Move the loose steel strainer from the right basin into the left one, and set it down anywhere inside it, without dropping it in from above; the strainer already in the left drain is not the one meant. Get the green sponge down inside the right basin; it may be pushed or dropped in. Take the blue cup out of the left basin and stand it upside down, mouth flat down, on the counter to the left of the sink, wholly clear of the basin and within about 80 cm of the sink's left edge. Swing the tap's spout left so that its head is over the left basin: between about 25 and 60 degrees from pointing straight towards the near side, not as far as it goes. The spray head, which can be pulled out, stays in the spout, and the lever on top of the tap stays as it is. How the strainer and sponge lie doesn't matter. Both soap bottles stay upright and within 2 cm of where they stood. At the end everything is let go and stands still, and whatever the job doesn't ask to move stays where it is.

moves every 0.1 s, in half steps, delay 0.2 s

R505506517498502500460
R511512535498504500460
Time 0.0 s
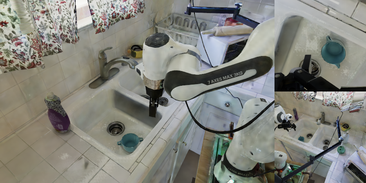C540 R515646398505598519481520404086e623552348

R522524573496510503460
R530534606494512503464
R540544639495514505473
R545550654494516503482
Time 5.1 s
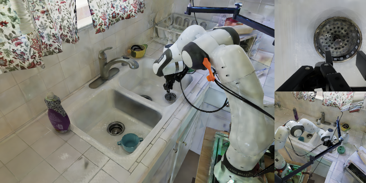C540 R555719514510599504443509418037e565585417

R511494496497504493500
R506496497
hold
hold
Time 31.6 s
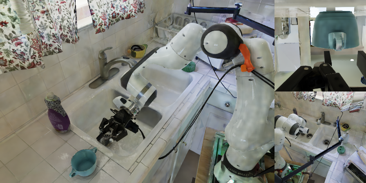C540 R458672375442513420581500442039e569571405

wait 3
R497500493489498508500
R492504487478498514500
R482514479464496525500
R469526477453496531500
R460530473455498529500
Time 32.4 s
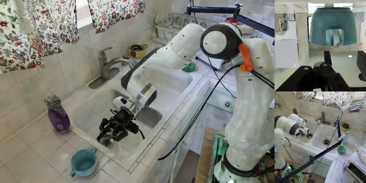C540 R459671373443508418582500443039e568573406

R454532472464500525500
R456524474477500517500
R459512475486500511500e480568534
R467500486491502508500e492542522
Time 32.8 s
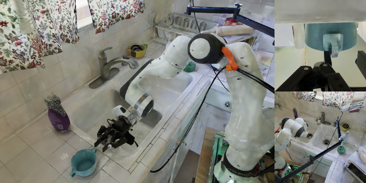C540 R456674368445487417584499445039e563585416

R475494495495502505500
R482498501498502502460
R487500505498502502460
R488502502498502502463
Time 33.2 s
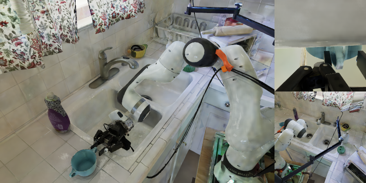C540 R453675365447482417584499446037e561591418

R488504502498502502472
R490504502498502500482
R493506503498502500490
R496506503500502500491
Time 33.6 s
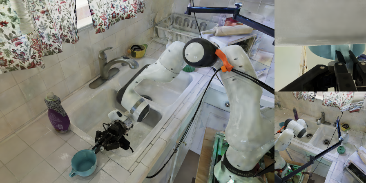C540 R452674365447481418584500446009e560592418

R499506504500502500491
R500504502
R502504502
R502504500
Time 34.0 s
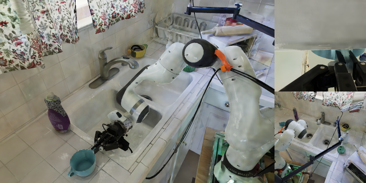C540 R451674366446480419583499445009e561593419

R502504500
R502504500
R502504500
R502504500
R502504500
R502504500
R502504500
R502504500
R502504500
R502504500
R502504500
R502504500
R502504500
R502504500
R502484500500498488491
R502462500498496476491
R502438500486494446491
R506414499475492423491
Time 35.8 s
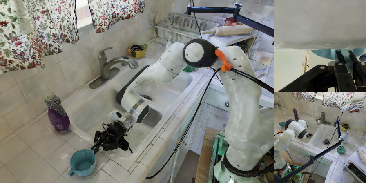C540 R451674366446481418583498445009e561592419

R509418496462494405491
R512428490450496397491
R514444485443498393491
R513456483439500391491
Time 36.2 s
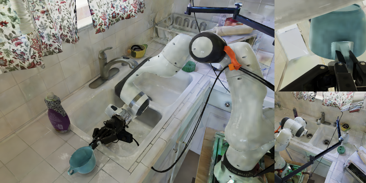C540 R450669368444493418578463450009e564583414

R509464484437504392491
R505466483435506392491
R501470482433508393491
R500472480433508393491
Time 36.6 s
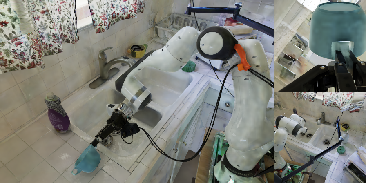C540 R451667368443505418538413468009e566574407

R500476480433512393491
R501480482433512393491
R503484481433516393491
R503488481433516393491
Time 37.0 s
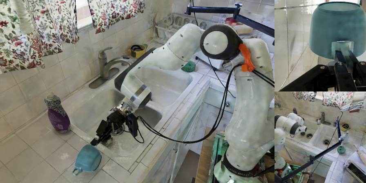C540 R451668368442511419492401492009e567571404

R505492481433518393491
R505494481433518393491
R506498478433518393491
R506500478435518392491e490484467
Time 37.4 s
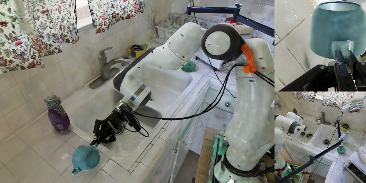C540 R450670369442519421439425527009e566569401

R506508478440516406491e485492474
R504516479446516417491
R500520480455514435491
R496522480461512446491
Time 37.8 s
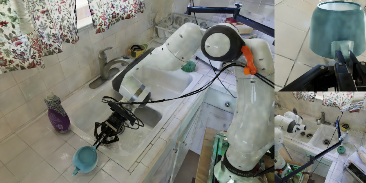C540 R451674368444524421418466547009e565569399

R496528478469506465491
R494534479476502478491
R492532479479500488491
R488530482482500491491
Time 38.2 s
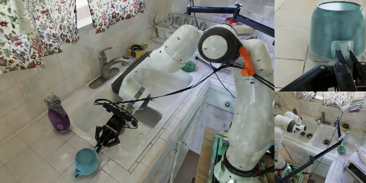C540 R453680368445528421417492555009e563570399

R485520483483500495491
R486514480485500497491
R486508480487498496491
R488502480489498498491
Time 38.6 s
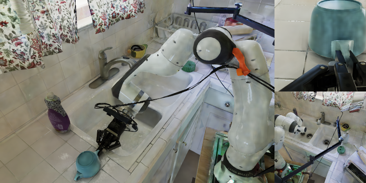C540 R453685368445528421417496556009e561573401

R488498482489498498531
R490498481489498498531
R490498481489498498530
R492498479489498498521
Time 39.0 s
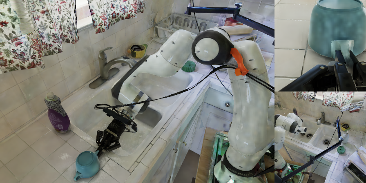C540 R452686368445527421417497556014e560574402

R494498481489498496512
R497498484491500498500
R500498492493500497500
R501498496494500499500
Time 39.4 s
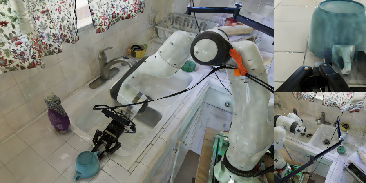C540 R451686367446526420417498555039e559575402

hold
R502498498
hold
hold
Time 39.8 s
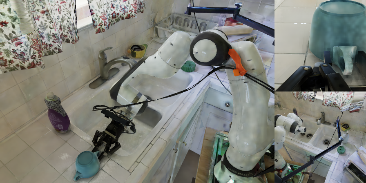C540 R451686366447525419417499555039e559575402

hold
hold
hold
hold
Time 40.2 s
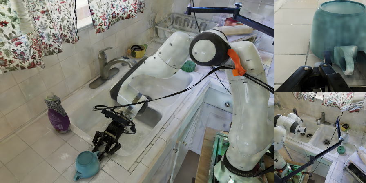C540 R451686366447524419417500555039e559576403

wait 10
R512490518
R523484534
R549466564511500494500
R574450590522500486500
R597434596540498474500
R615422590552498464500
R625420582563498458500
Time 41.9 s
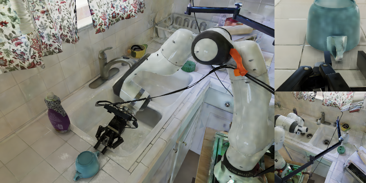C540 R455685375446529421417500556039e562572400

R629426578571500454500
R639438592571502454500
R646450607569502456500
R649468623562504460500
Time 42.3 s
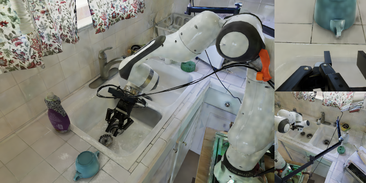C540 R471672391458562434416501554039e576557384

R649484633555504465500
R646500639543504471500
R641510644536504477500
R638516647531504480500
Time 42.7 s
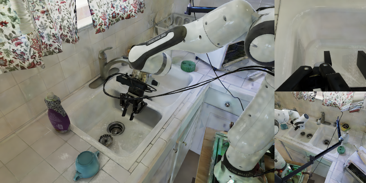C540 R490667410470584455417500555039e586551372

R633518646529502480500
R631518644527500481500
R627514645527498483500
R621512648527496483500
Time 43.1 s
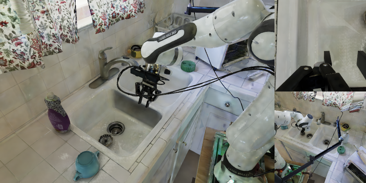C540 R507669429477591466419501558039e590550371

R618510651527496483500
R614512654525494483500
R613516656525494483500
R611518658525494483500
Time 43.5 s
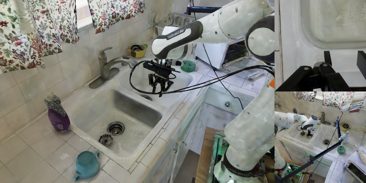C540 R525670450485596478420501560039e591550374

R611520660527494481500
R606520665530492478500
R601518668536492473500
R587516673543494468500
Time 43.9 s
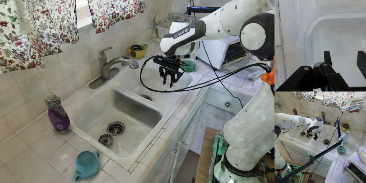C540 R543671472493599491421500561039e592551380

R575516673550496462500
R555514665555496459500
R539512655557496457500
R544508657555496459500e458540567
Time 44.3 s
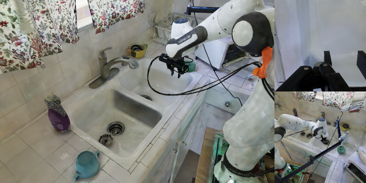C540 R558672496510598514420500560039e591554388

R553506661554496461500e452546572
R577502663541496470500
R597502661530496476500
R609500648517494485500
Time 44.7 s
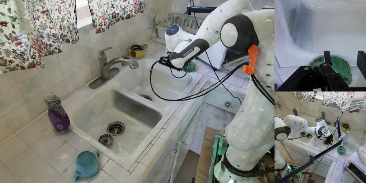C540 R567672518530586540420500560039e587559396

R613500637510494490500
R599502618505492493500
R586504600501490496500
R559508576498490498500
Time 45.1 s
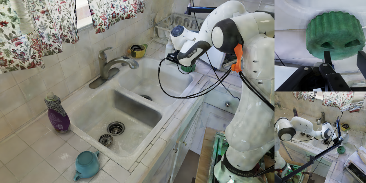C540 R584670537537579548422499562039e586564405

R540512560498490498500
R516514540498490498500
R503514526498490498500
R497514517496490501500
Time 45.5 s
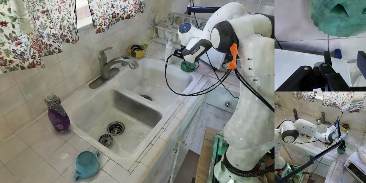C540 R594669547538578549422499562039e588568411

R496514513496490501500
R498514511496490501500
R498514511496492501500
R500512510496494501500
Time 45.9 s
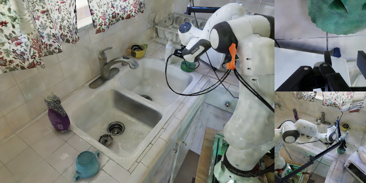C540 R594669548538578550421499561039e588569412

R500508508
R499504506
hold
hold
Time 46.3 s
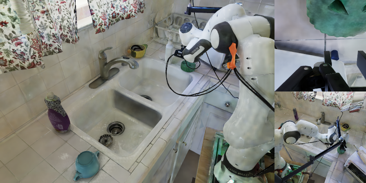C540 R595671549536579549419500559039e589570413

hold
hold
hold
hold
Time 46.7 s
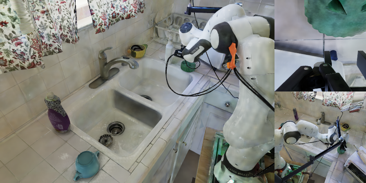C540 R594671550536579550419500559039e589570414

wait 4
R512506512
R523512526
R532536539
R536560550
R524580542
R512592532
R486568499
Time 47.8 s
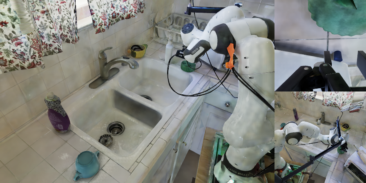C540 R599675553536580549420500560039e590573417

R464538470
R449510444
R436504418
R434506400
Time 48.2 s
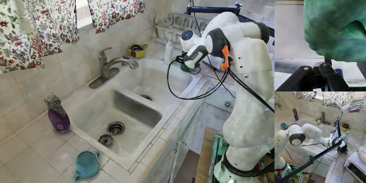C540 R598685554535580549419500559039e589578421

R441504393
R458504404
R472502416
R488502437
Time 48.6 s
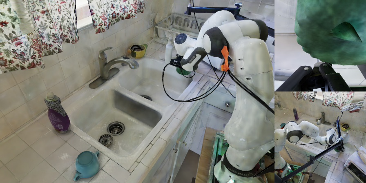C540 R588685546536579550418500558039e584574417

R499502451
R506502464
R509502470
R507502472
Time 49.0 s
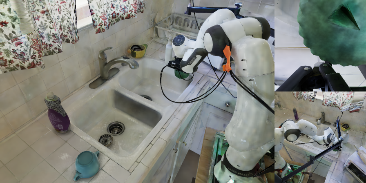C540 R584685540535579550418500558039e583571413

R507502474
R506500477
R505500483
R502500491
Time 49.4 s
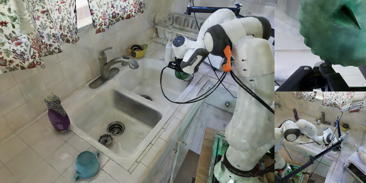C540 R585685538536579550419500559039e583570412

hold
R501498504
R499498506
R499498506
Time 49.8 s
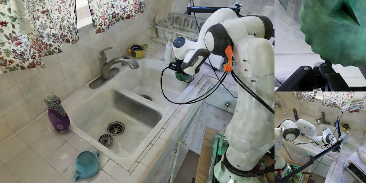C540 R585686536536579549419500559039e583569411

R499498506
R499498506
R499498506
R499498506
R499498506
R499498506
R481490495499498504460
R461482485496496509460
R424464461490494522463
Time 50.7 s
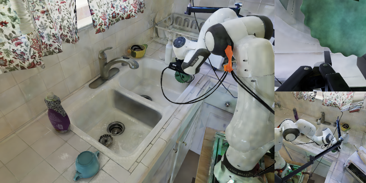C540 R585686536536579549419500559038e584569411

R391452439484494532472
R369438421477492539482
R361430410473490542492
R355426411473490540500
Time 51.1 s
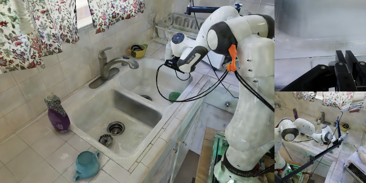C540 R573681533526584548419492558004e585567408

R352428418472490538500
R347432433474490535500
R343438446474490533500
R339438465475490531500
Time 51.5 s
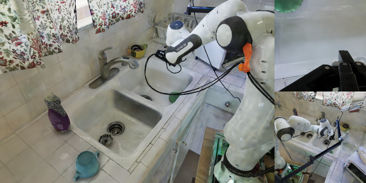C540 R549670524505592540419480556000e587561401

R335438480475490531500
R335440488477492531500
R334444493477492531500
R342454485479492526500
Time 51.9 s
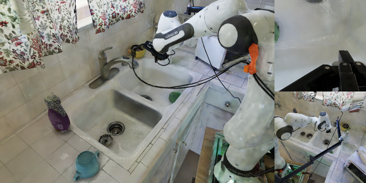C540 R525659517488594531421472555000e585560398

R349460475480492522500
R373470463485494515500
R391474451488496510500
R418484452489498506500
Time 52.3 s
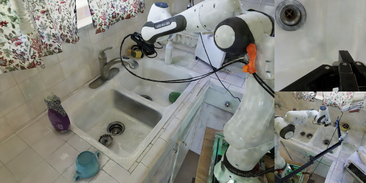C540 R503650514476594525423466554000e582562400

R439488458489500504500
R464494472491500504500
R481498483490502502500
R490500490490502502500
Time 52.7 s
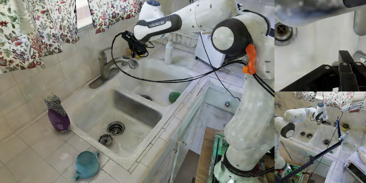C540 R491647509473593523423465553000e580562400

R492500489492502501500
R492500491492500501500
R492500489492500501500
R490500492492500501500
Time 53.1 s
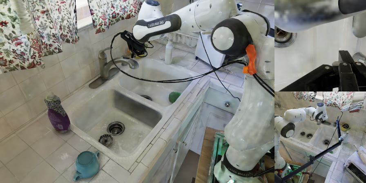C540 R491647508473593523423465554000e579562400

R491500494494500503500
R492502500
R494504501
R498504502
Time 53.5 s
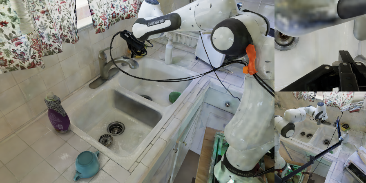C540 R490646506473594520424466555000e579563400

hold
hold
hold
hold
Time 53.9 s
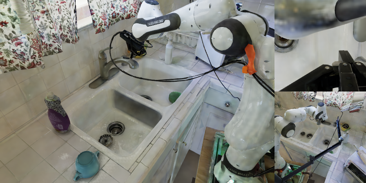C540 R489647507472594520424466555000e579563400

R499498482
R493500465
R487500443
R488500427
R488498417
